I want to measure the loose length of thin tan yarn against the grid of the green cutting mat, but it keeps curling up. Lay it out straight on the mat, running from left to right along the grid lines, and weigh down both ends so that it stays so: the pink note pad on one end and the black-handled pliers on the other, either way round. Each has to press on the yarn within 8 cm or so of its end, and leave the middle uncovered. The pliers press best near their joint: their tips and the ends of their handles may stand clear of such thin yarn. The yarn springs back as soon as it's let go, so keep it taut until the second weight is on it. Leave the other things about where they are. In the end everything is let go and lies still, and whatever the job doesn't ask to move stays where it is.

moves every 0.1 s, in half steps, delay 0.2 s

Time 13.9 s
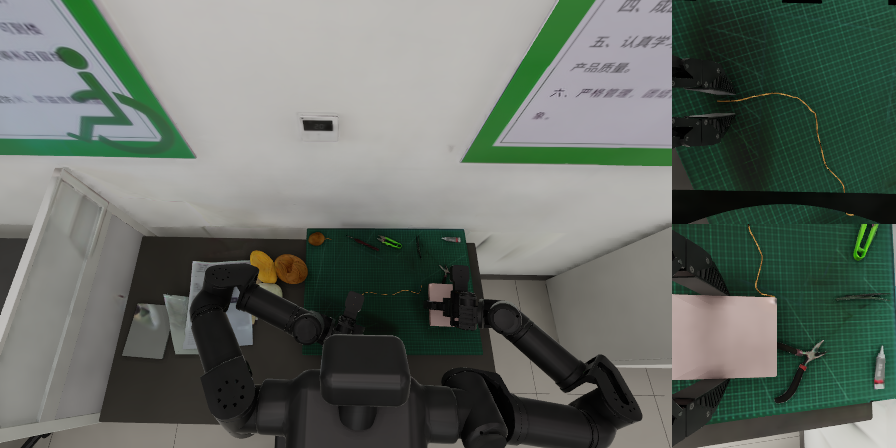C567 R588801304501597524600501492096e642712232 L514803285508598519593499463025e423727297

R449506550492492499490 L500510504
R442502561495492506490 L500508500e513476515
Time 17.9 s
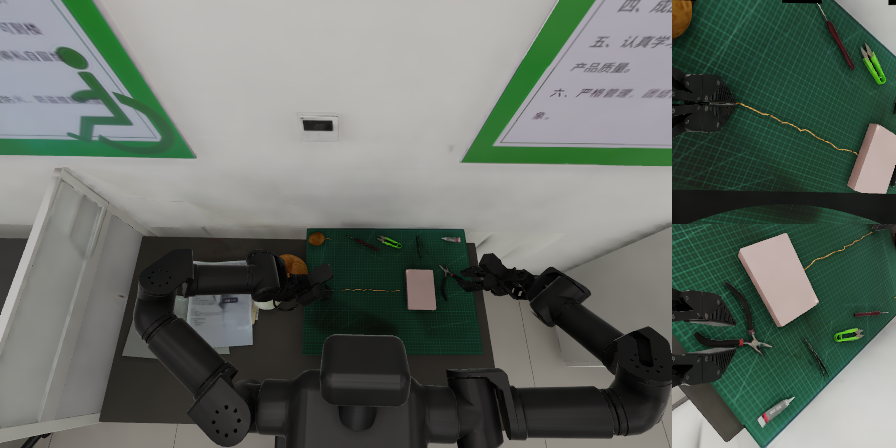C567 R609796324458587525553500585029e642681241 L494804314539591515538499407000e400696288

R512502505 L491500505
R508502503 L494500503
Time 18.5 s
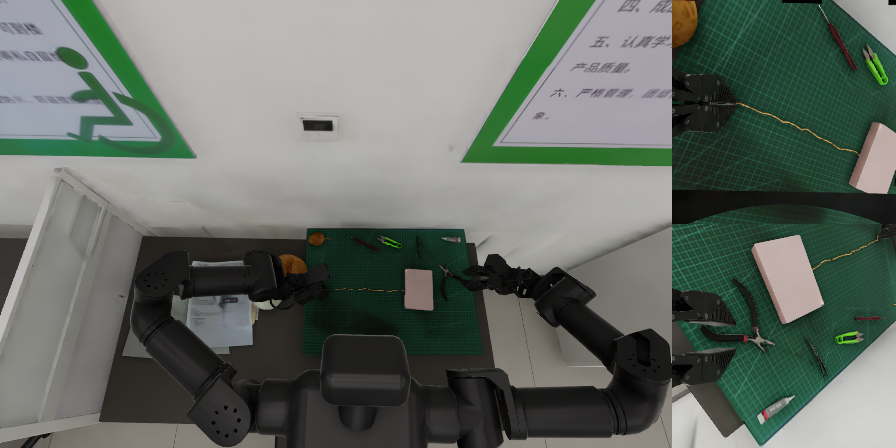C567 R611797324456587525550500587029e643683241 L492804314539591515537500407000e399696287

hold
hold
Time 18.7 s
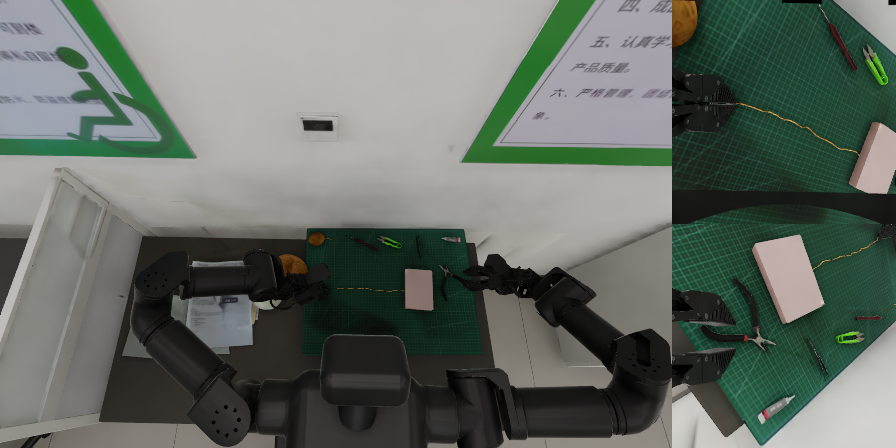C567 R611797324456587525550500587029e643683241 L492804314539591515537500407000e399696287

hold
hold
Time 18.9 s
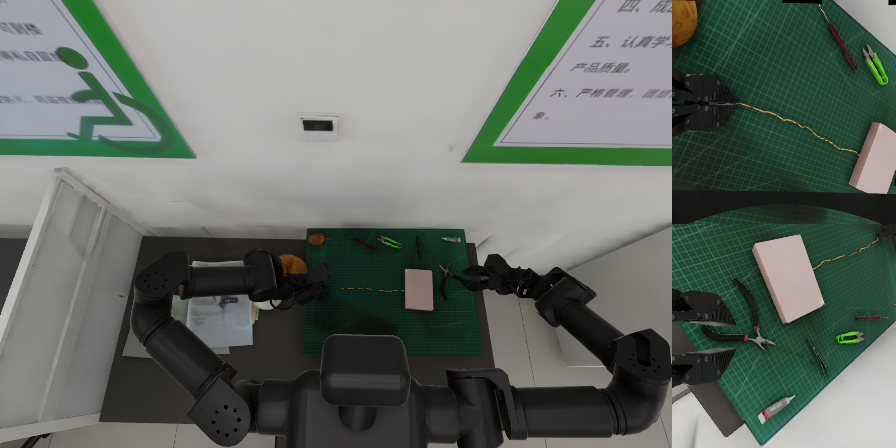C567 R611797324456587525550500587029e643683241 L492804314539591515537500407000e399696287

hold
hold
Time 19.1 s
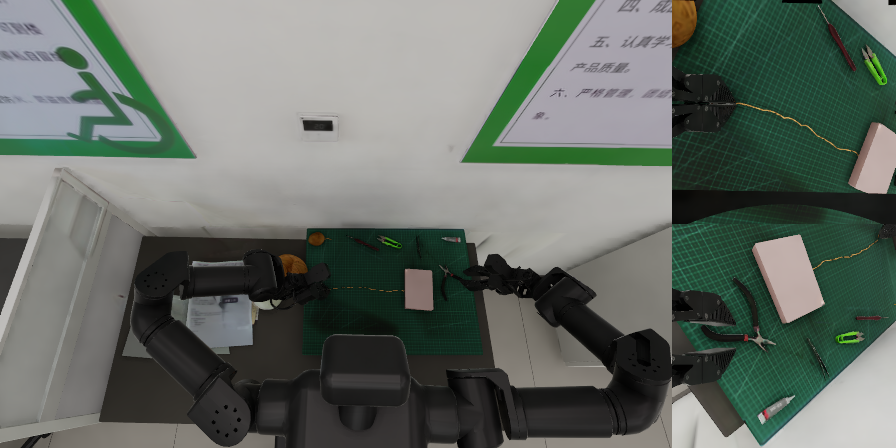C567 R612797324456587525550500587029e643683241 L492804314539591515537500407000e399696287

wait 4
R493510505503500506500
R487522511509500513500
R491534505505500511500
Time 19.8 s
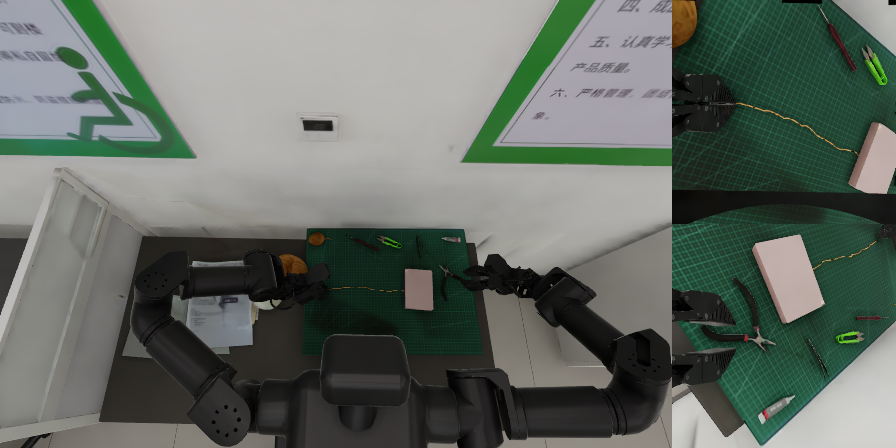C567 R611797325455585526549500587029e643685241 L492804314539591515537500407000e399696287

R496538502501500506500
R498526504
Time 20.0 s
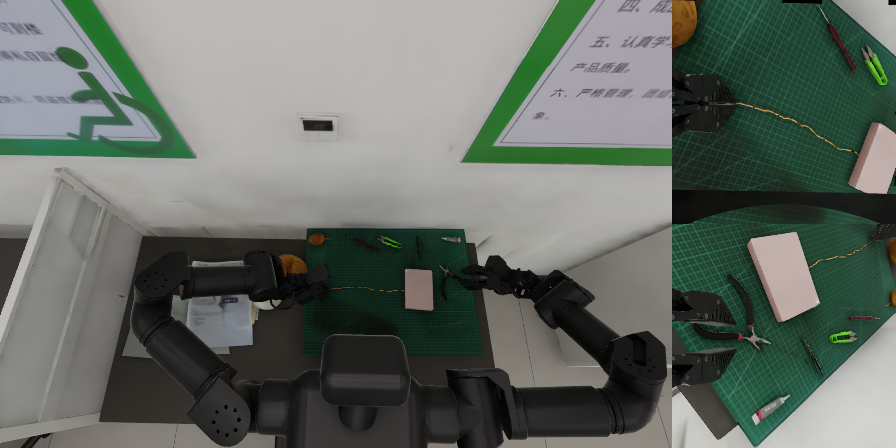C567 R610799326452583527549500587029e643688241 L492804314539591515537500407000e399696287

R498518502
R500508502500500500471
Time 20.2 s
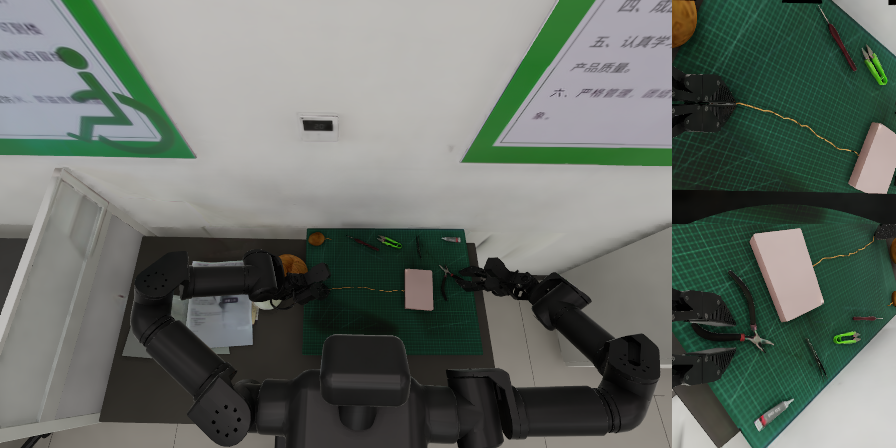C567 R609803326450582528549500587029e643692241 L492804314539591515537500407000e399696287

R502506498500500500471
R503506494498500500479
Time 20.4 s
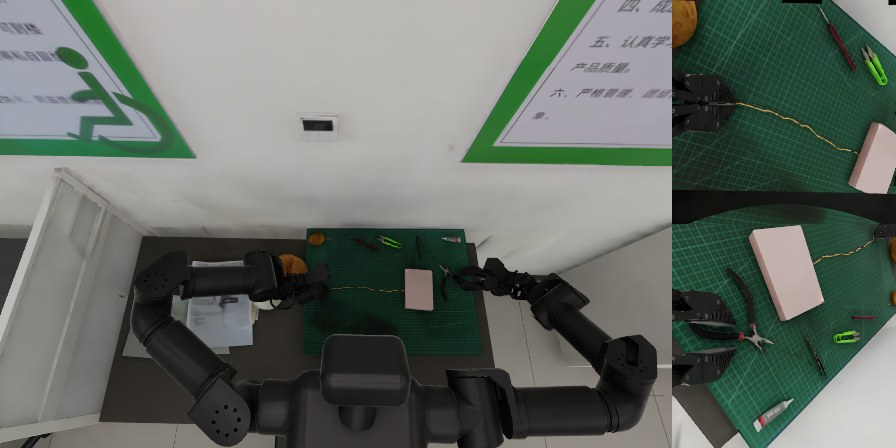C567 R609803327450582528549500587026e644693241 L492804314539591515537500407000e399696287

R503508492498500500489
R503508492498502500489
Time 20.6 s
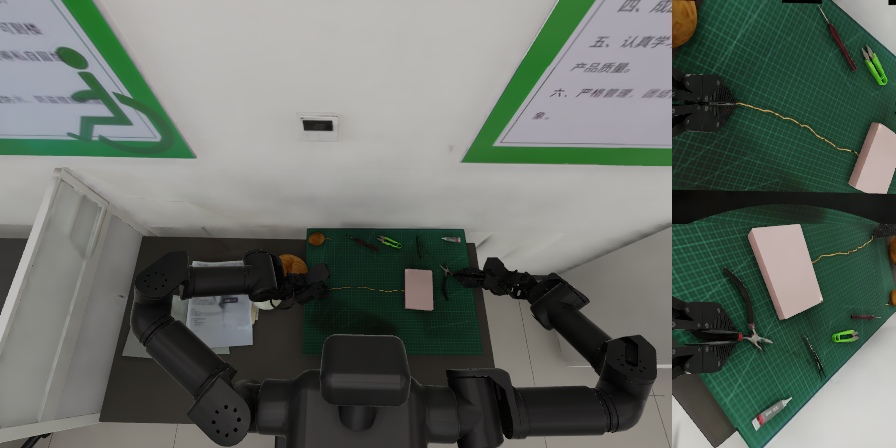C567 R609803327450582529549499587012e644694241 L492804314539591515537500407000e399696287

R503508492498502498489
R497480492
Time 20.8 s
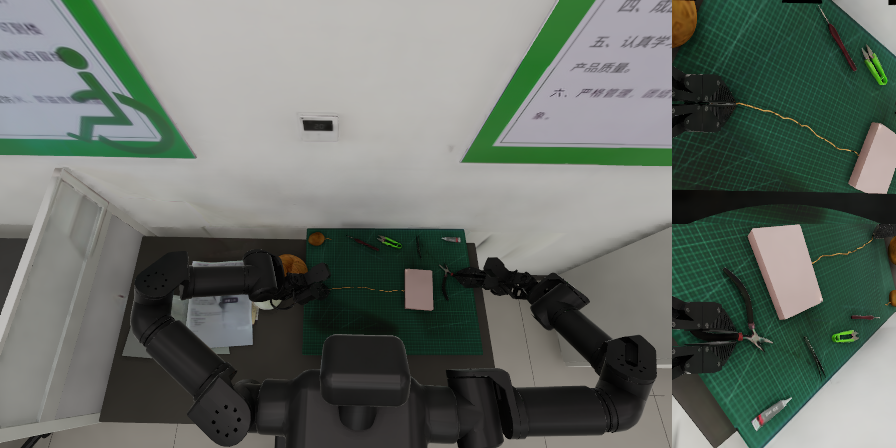C567 R609803327450581529549499587012e644694241 L492804314539591515537500407000e399696287

R493454491
R468446493500502500490
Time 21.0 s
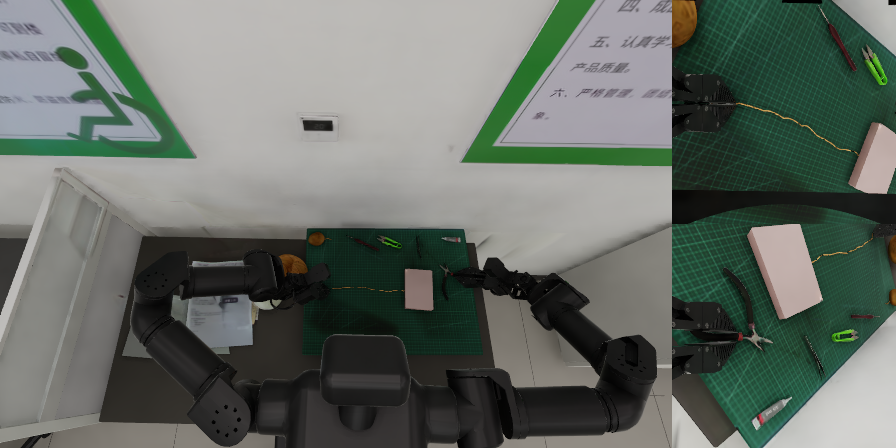C567 R609803327450582529549500587012e643692241 L492804314539591515537500407000e399696287

R446456493500504500490
R441468485498504502490
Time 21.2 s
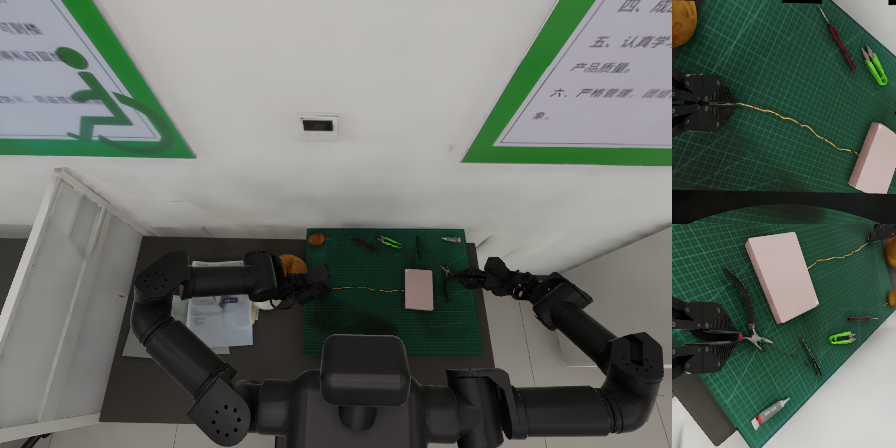C567 R607797326451582529551499586012e643686241 L492804314539591515537500407000e399696287

R439480486500506500490 L498500500500502500500
R433492486500508500490 L498500502500504500500
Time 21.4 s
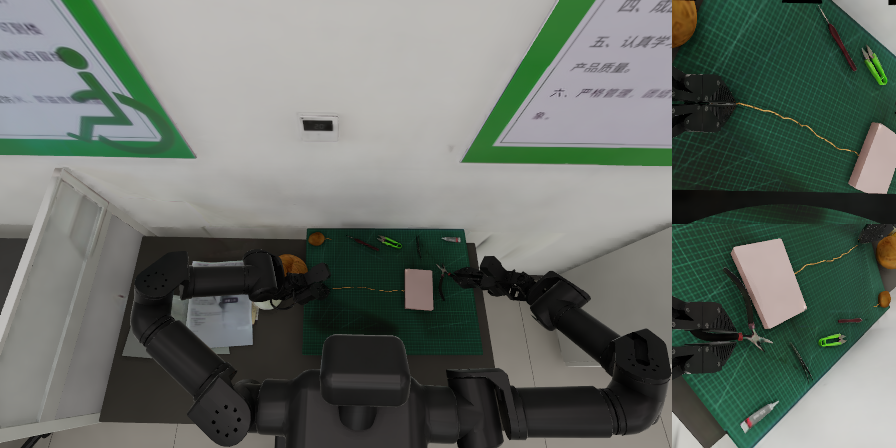C567 R601794325451582529552500585012e642681241 L492804314539591515537500407000e399696287

R421496483500506502490 L498500502500504502500
R421494487500506500490 L498502504500506504500
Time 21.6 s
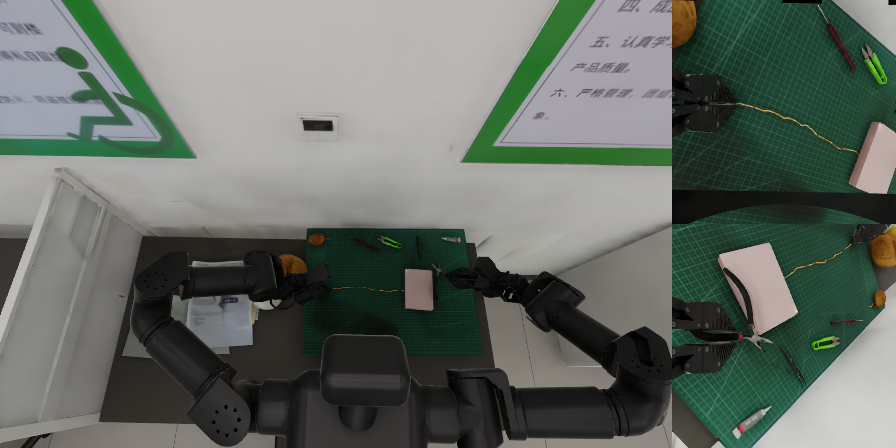C567 R597794324453582531554500584012e642680241 L492804314540591515536500407000e399696287

R421494487500508502490 L500502502500506504500
R417494486502508502490 L498500504500506504500
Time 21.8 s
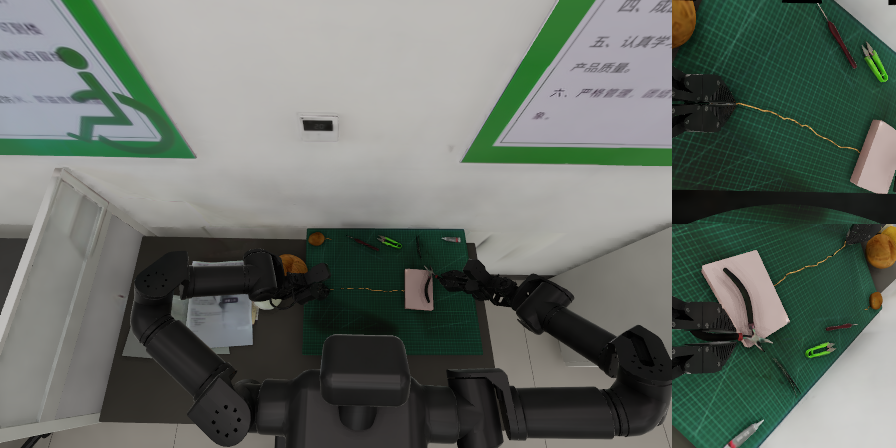C567 R590794322454583532557500582012e642680241 L492804314539591514534500406000e399696288

R419496485500506502490 L498500504499508506500
R417494484500506504490 L498500504499508506500
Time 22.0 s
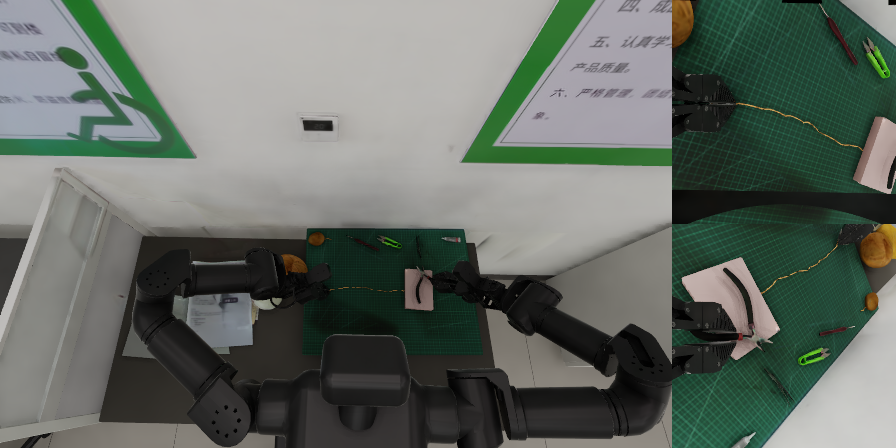C567 R583794321455583534560500580012e642681241 L492804314538591513533500405000e400695288

R419494487502508502490 L497500506500506504500
R417496484500508502490 L497500506500506504500
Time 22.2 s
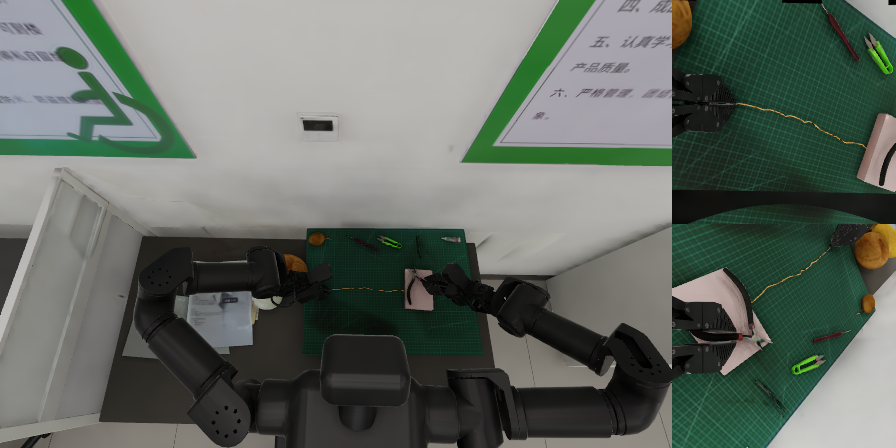C567 R574794319456583536563500578012e643686242 L492804314536592511529500404000e401695290

R415496484500508504490 L497500506499508506500
R417494486502508504490 L497500506499508506500
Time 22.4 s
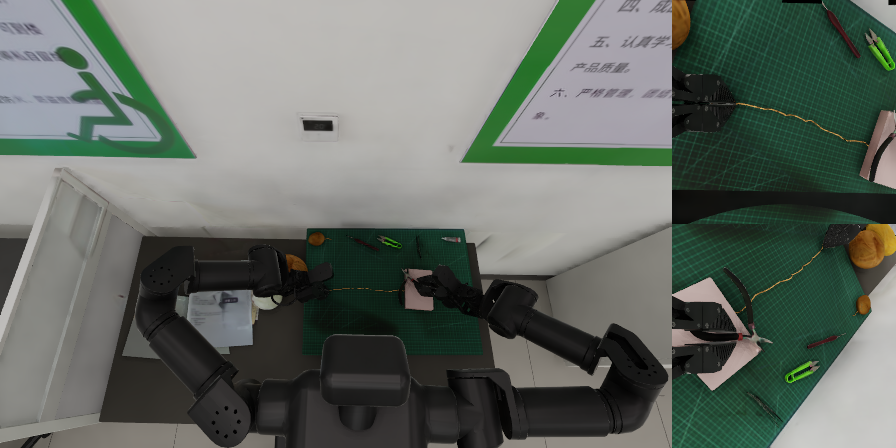C567 R569794318458583537565499576012e643690242 L492805314536593510528500404000e402694290

R417496486502506502490 L497500506500508504500
R415496486 L497500506500506504500
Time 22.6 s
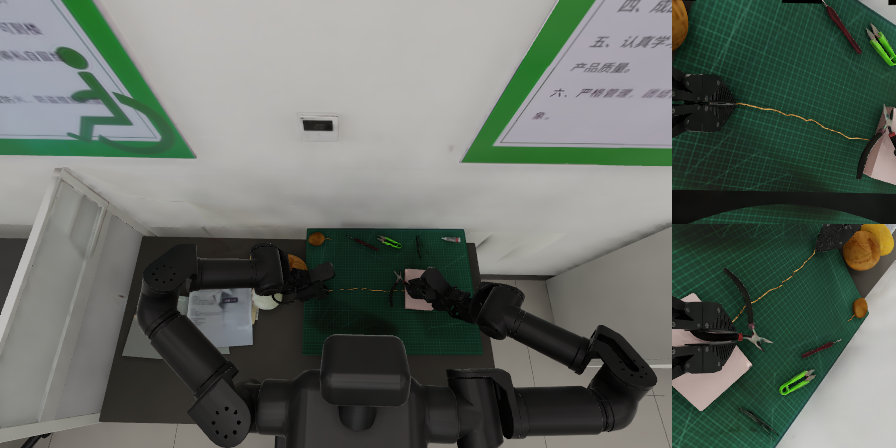C567 R561794317459583538568500574012e643700242 L492805314534594509526500403000e403693291

R415494488 L497500506500506504500
R417496488502500504490 L498500504500508504500
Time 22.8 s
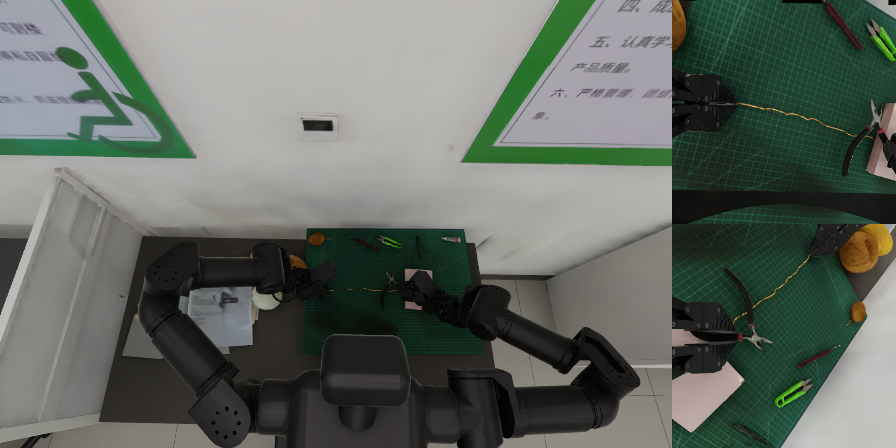C567 R554795315460583539569499572012e641711242 L492805314533594508523500403000e404693292

R417500488e448604519 L498500504499508506500
R419502485e442598521 L497500506499506506500
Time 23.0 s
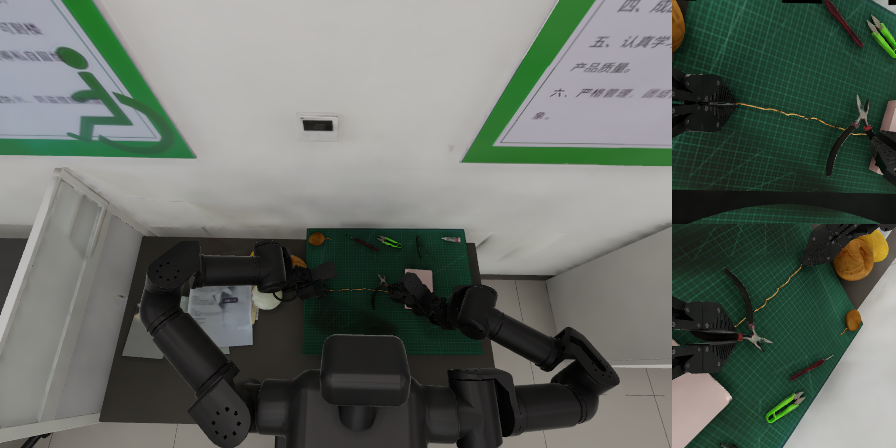C567 R545795314460583540570499572012e637724244 L491805314532594507520500402000e406692293

R419502485500500504490 L497500506500506504500
R421504487 L497500506500506504500
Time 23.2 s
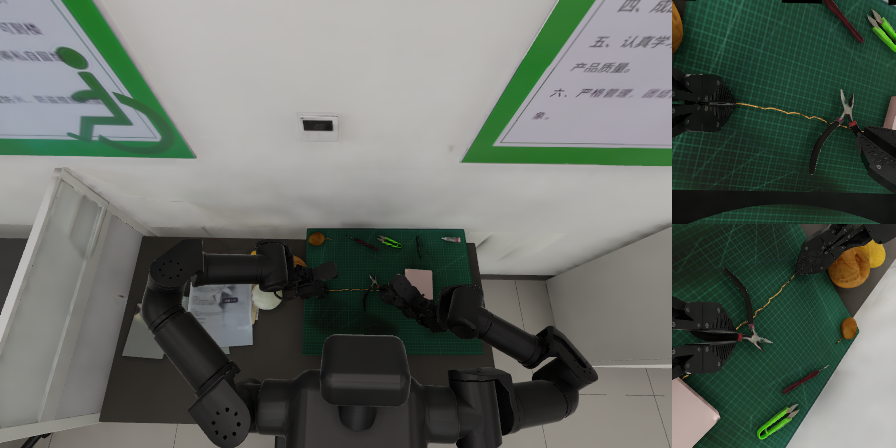C567 R539796313460582540570499572012e633732246 L491805314531595506519500402000e407691294

R427506487 L498500504500506504500
R451502489 L498498504500506504500
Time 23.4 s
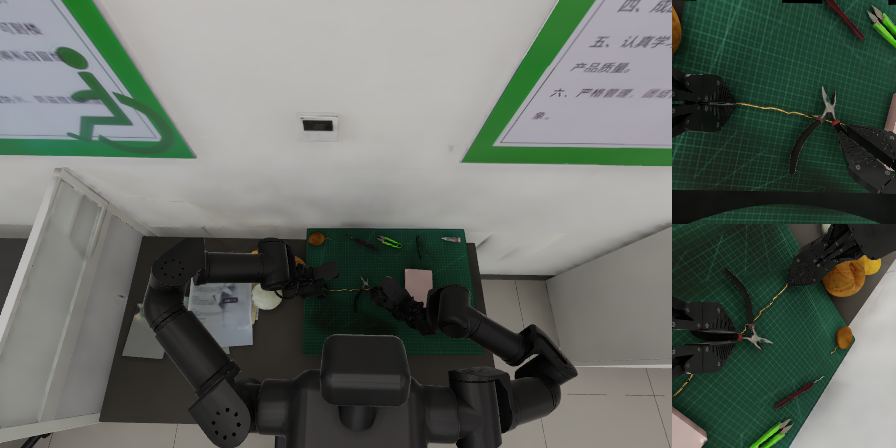C567 R530797311460582541570499571012e625741248 L491805314529596505516500401000e408691295

R463502493500500500490 L498498504
R464504495 L497500506e496506498
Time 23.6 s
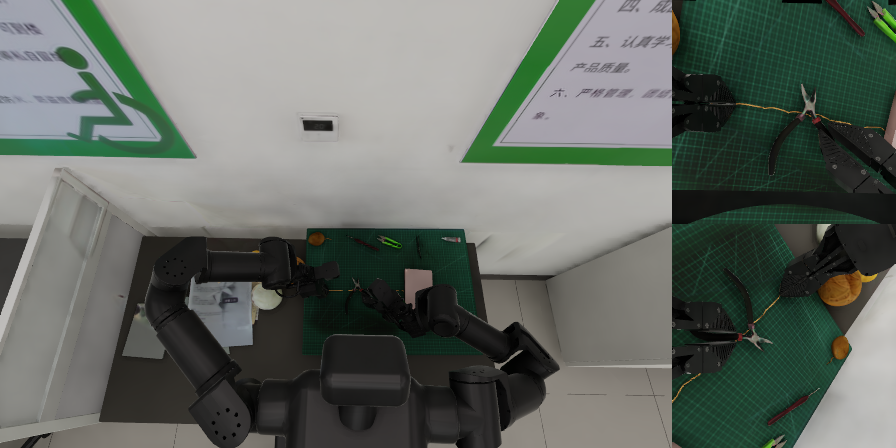C567 R525797310459582540570500571012e621745250 L491805314528596504515499401000e409690295

R461502490 L498500504e494506497
R470502493498500502490
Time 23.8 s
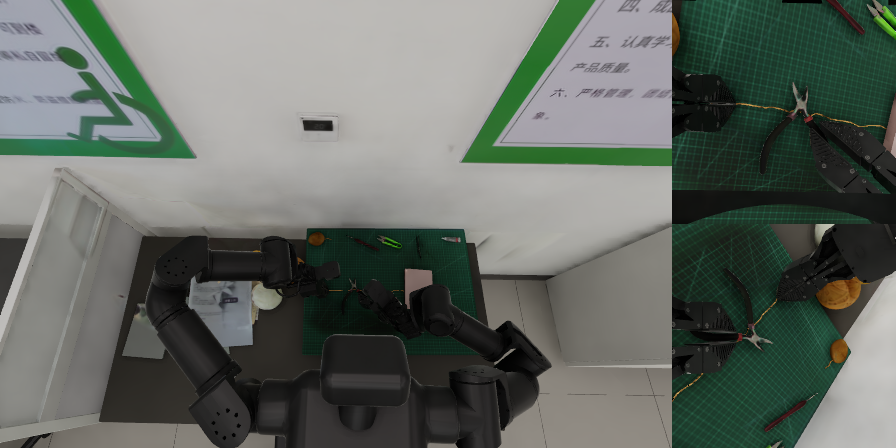C567 R522798310460582541571499571012e618748251 L491805314528596504514500401000e409690296

R476502494
R482502496
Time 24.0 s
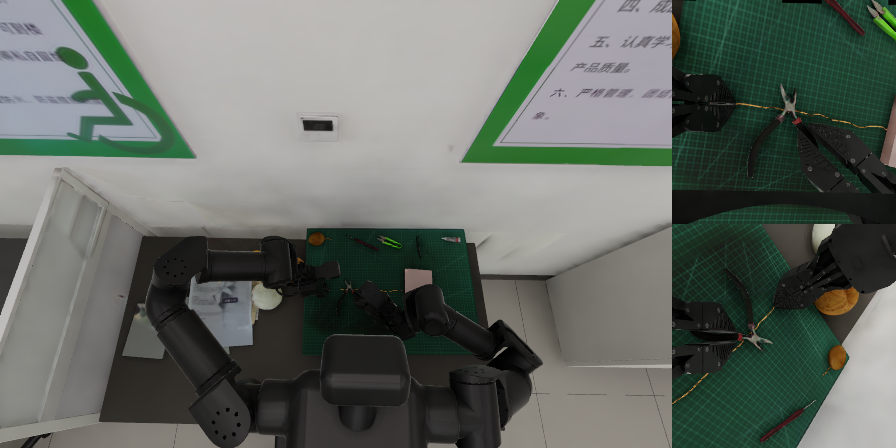C567 R519798309460582540571500571012e615751252 L491805315528596504514500401000e409691295

R484500497
R486500497
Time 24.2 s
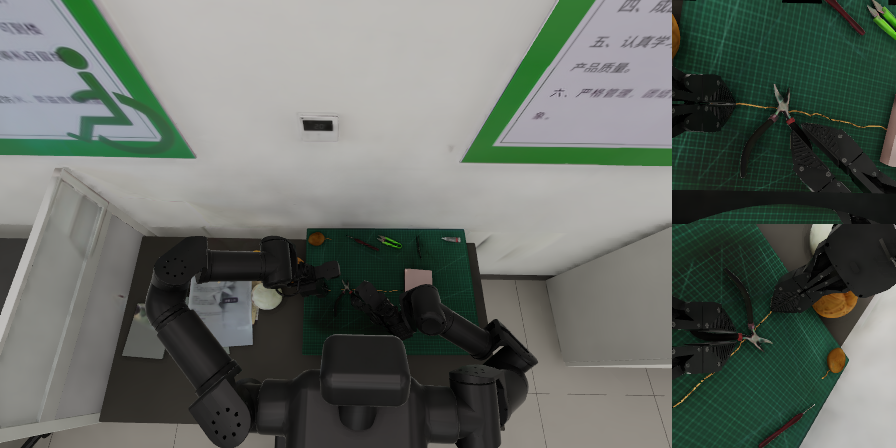C567 R517798309460582540571500571012e613752252 L491805314528596504514500401000e409691295

R484500497
R484502497
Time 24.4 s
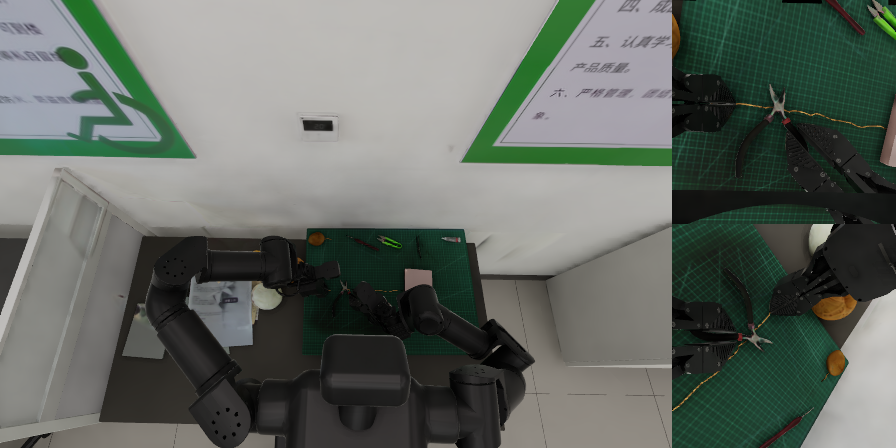C567 R515798308460582540571500571012e611753253 L491805315528596504514500401000e409691295

R490500497
hold
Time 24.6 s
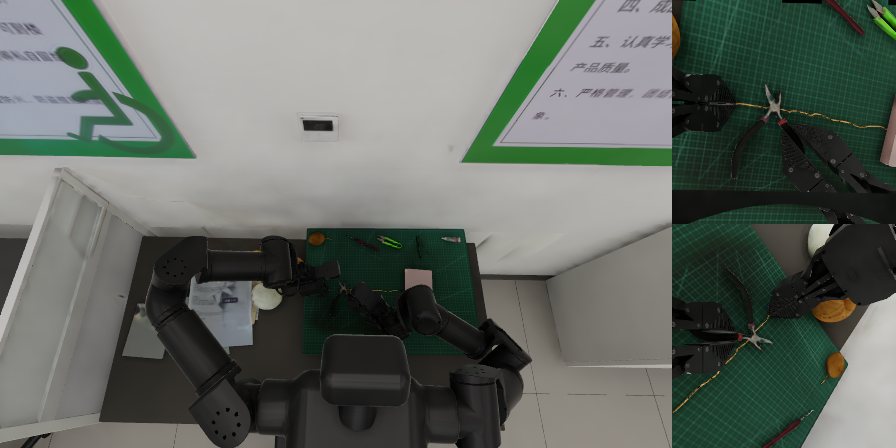C567 R514799308460582540571500571012e610754253 L491805315528596504514500401000e409691295

hold
hold
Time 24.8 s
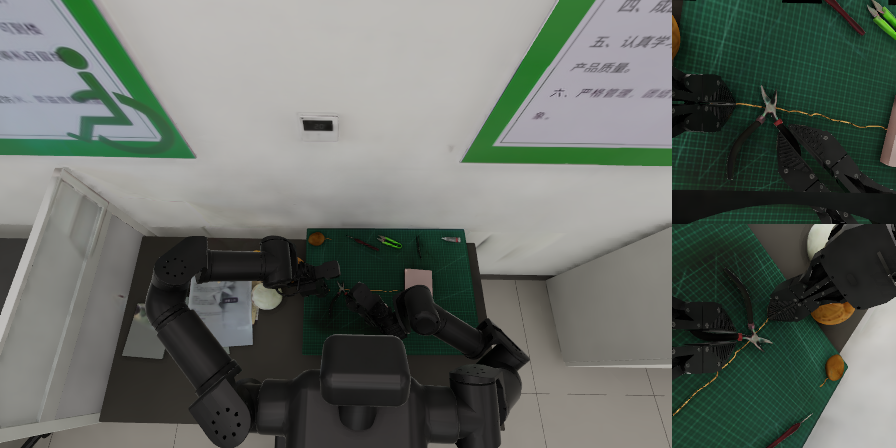C567 R513799308459582540571501571012e609754253 L491805315528596504514500401000e409691295

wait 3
R494502499 L500502500
R490506499
R490506501
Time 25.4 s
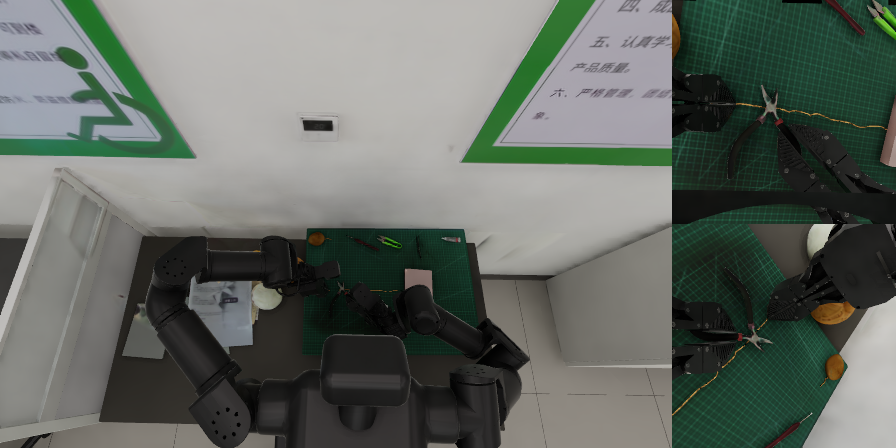C567 R513799308459582540571500571012e609754253 L491805315528596504514500401000e409691295

R492506501
R490506503
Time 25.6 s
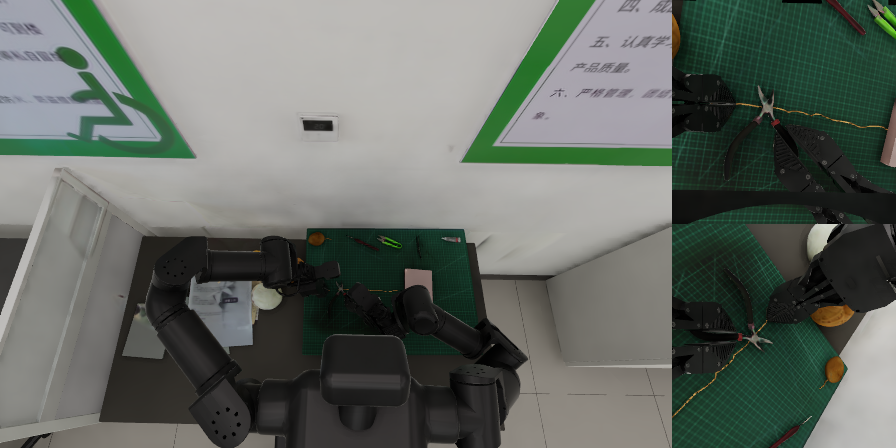C567 R512799307459582540570501571012e608755253 L491805315528596504514500401000e409691295

R492506501
R492506501
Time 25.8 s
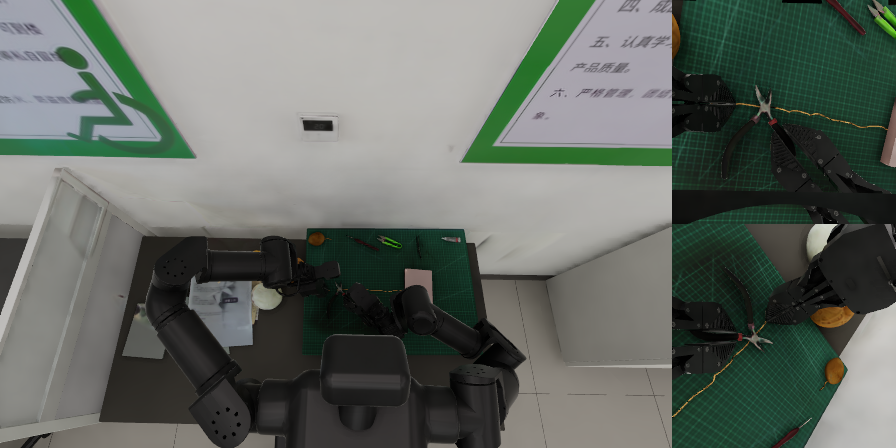C567 R511800307459582540570501571012e608755254 L491805315528596504514500401000e409691295

R492508501
R494508501
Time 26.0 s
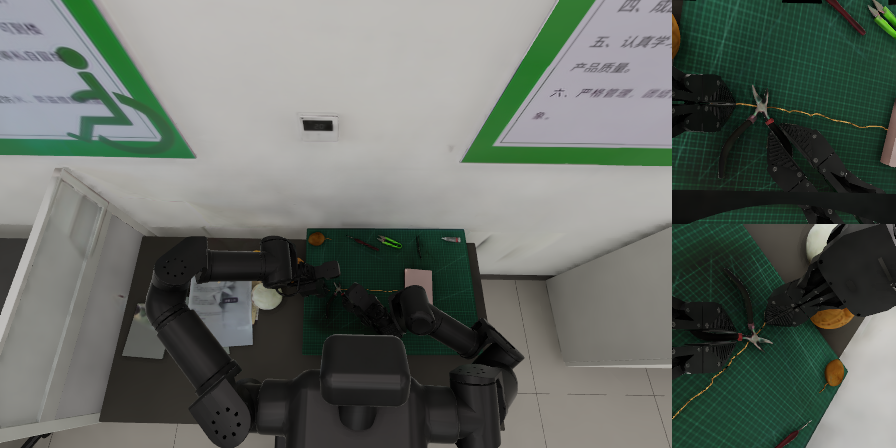C567 R510800308459582540570500571012e607756254 L491805315528596504514500401000e409691295

R496510502
R498512502
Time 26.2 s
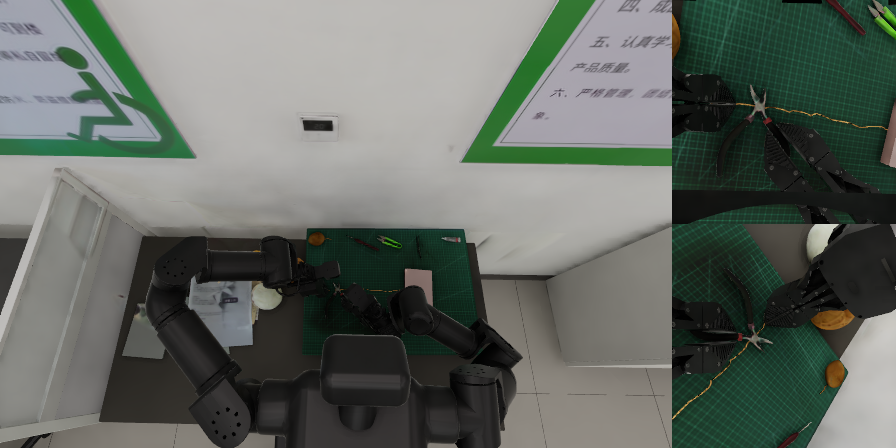C567 R509801308459582540570500571012e606756254 L491805315528596504514500401000e409691295

R498510500
R500510498
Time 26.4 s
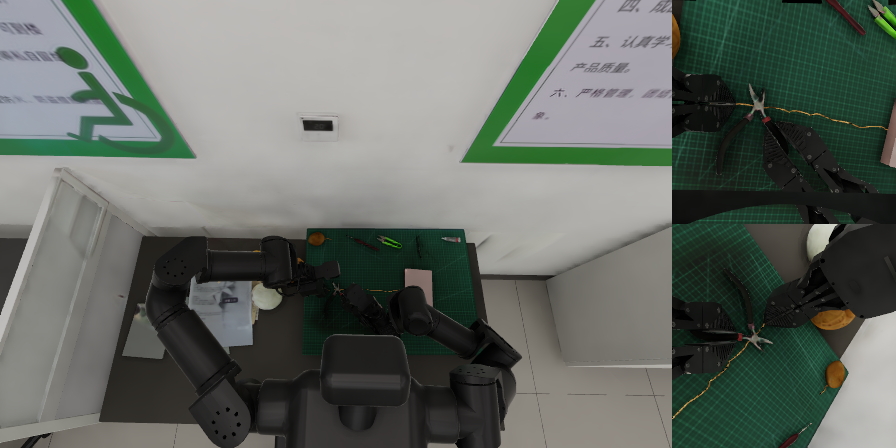C567 R509802308459582540570500571012e606756254 L491805315528596504514500401000e409691295

R500512500
R500514500
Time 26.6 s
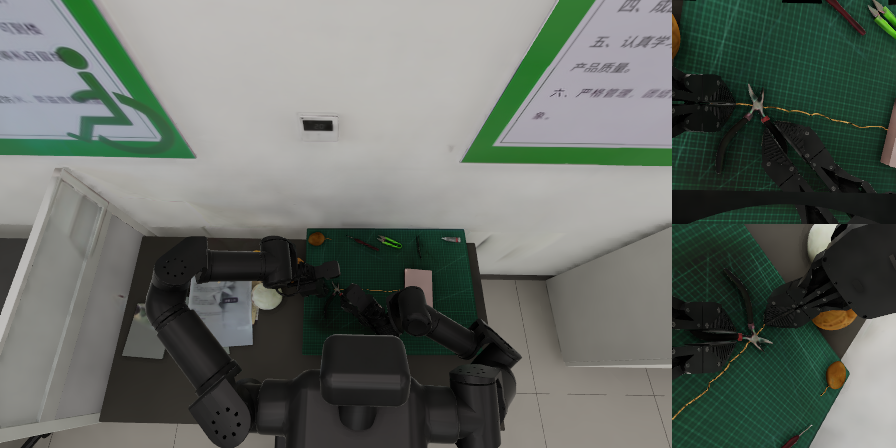C567 R508803308459582540570500571012e606756253 L491805315528596504514500401000e409691295

R502514500
R500500500
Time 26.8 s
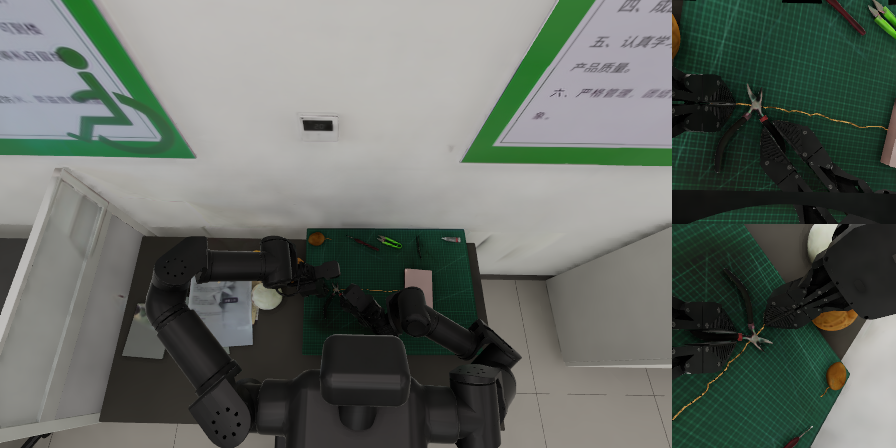C567 R508803308459582540570500571012e606756253 L491805315528596504514500401000e409691295

R500500500500500500490
hold
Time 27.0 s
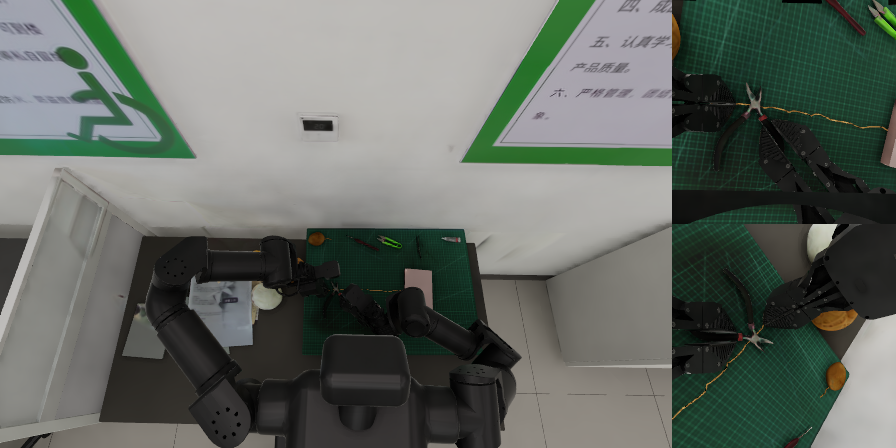C567 R508804308459582540570500571012e606756253 L491805315528596504514500401000e409691295

hold
R502502498500500500514
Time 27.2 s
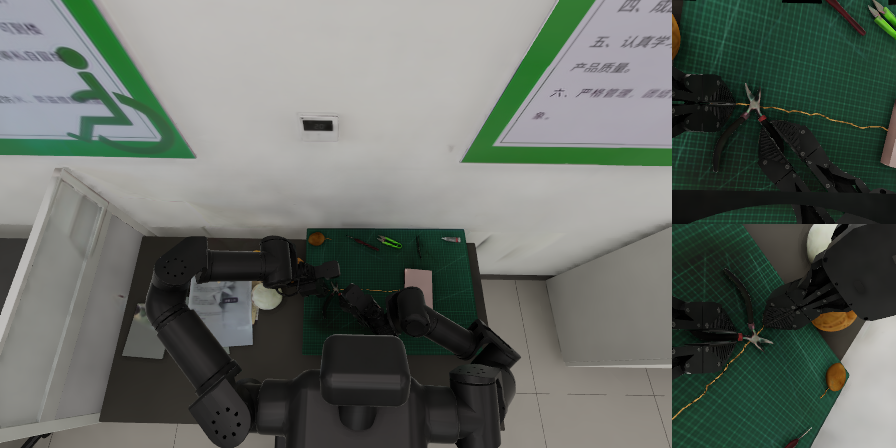C567 R507804308459582540570501571012e606757253 L491805315528596504514500401000e409691295

R502502498500500500511
R502486498500500500509
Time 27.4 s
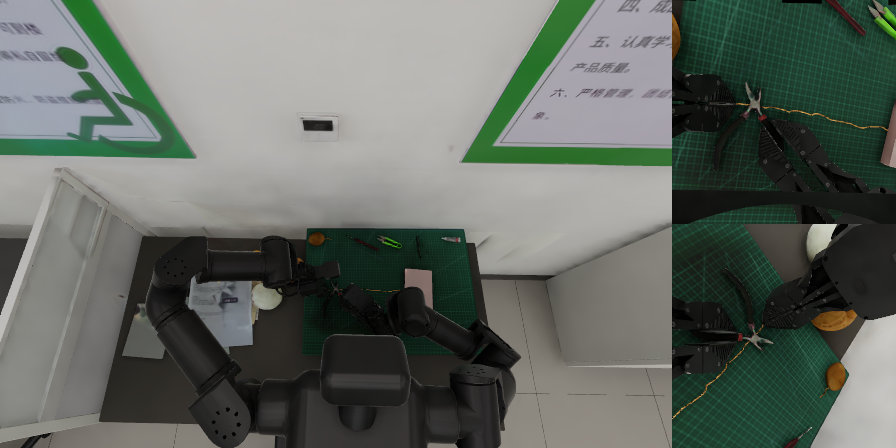C567 R508804308459582540570501571013e606757253 L491805315528596504514500401000e409691295

R504472496
R512454503502500500519 L498500500
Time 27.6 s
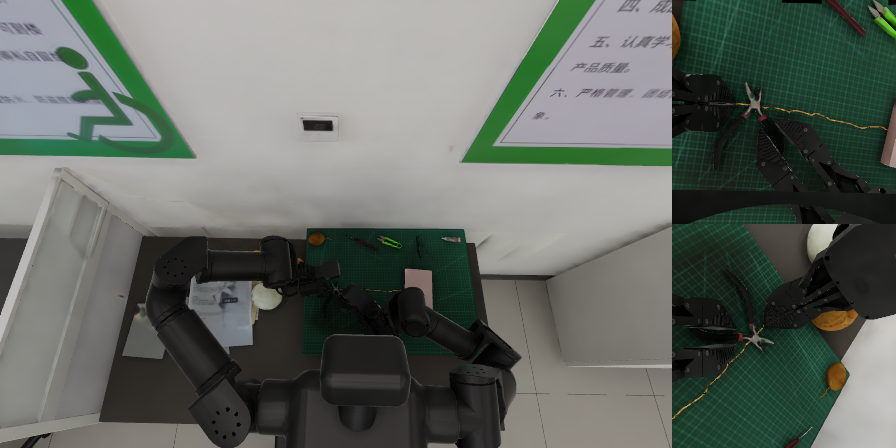C567 R508804308459582540570501571020e606756253 L491805315528596504514500401000e409691295

R520446506502502500519 L496500500
R539450516502510502515 L496500500
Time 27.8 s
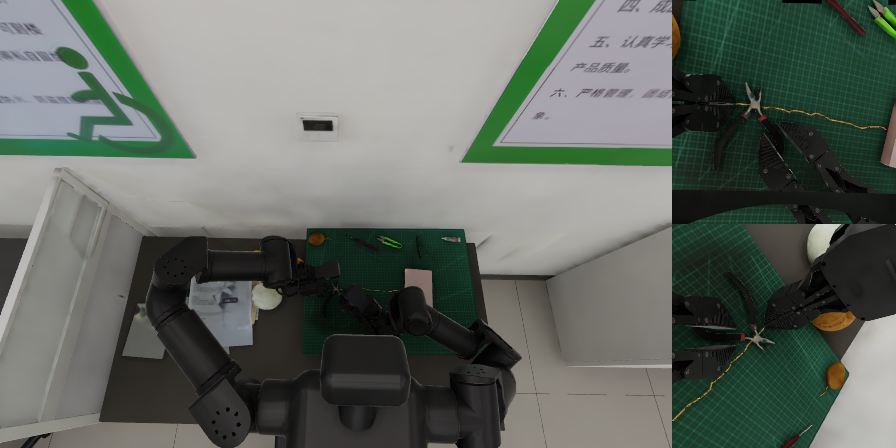C567 R509801307459582540570501571024e606756254 L491805315528596504514500401000e409691295

R556460521502518502506
R551474517500516500500
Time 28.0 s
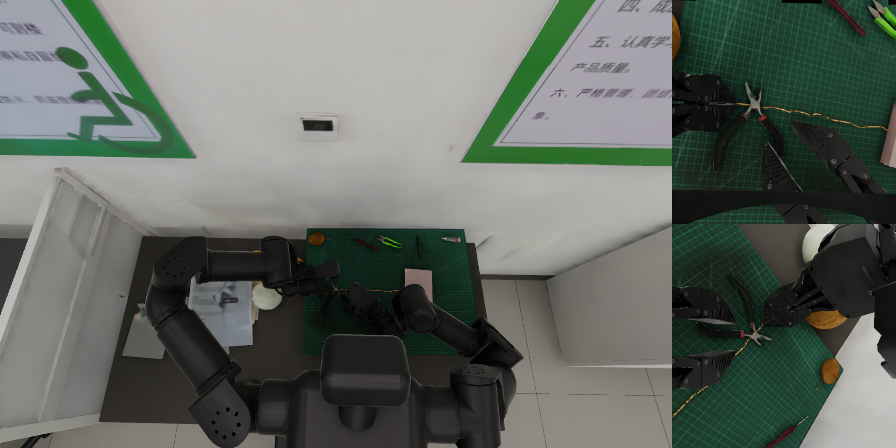C567 R512794308460582541572501569039e608755254 L491805315528596504514500401000e409691295

R549474513500514500500
R553470515500516500500
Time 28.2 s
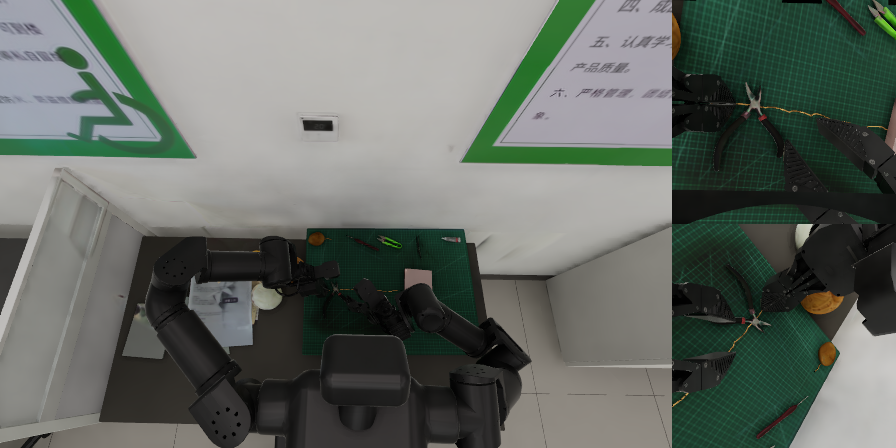C567 R518791310462582543576501565040e611753253 L491805315528596504514500401000e409691295

R553472515502516498500
R529484509502508500500
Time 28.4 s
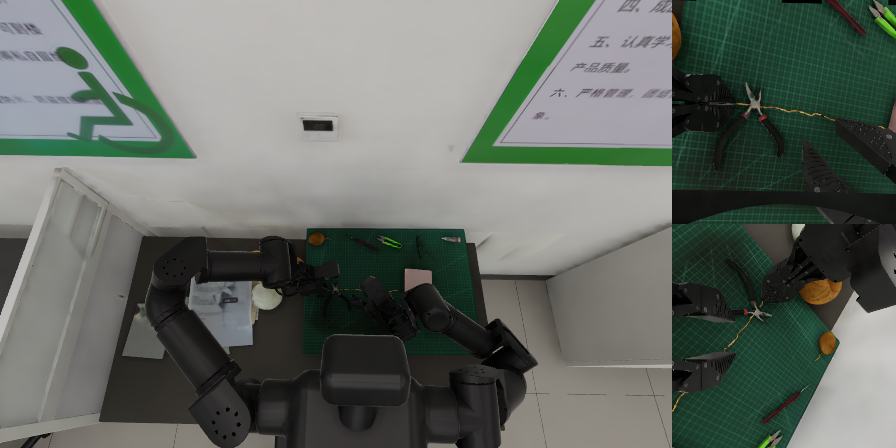C567 R522789311464582545579501562040e613751252 L491805315528596504514500401000e409691295

R524486506500506500500
R528484507500508500500
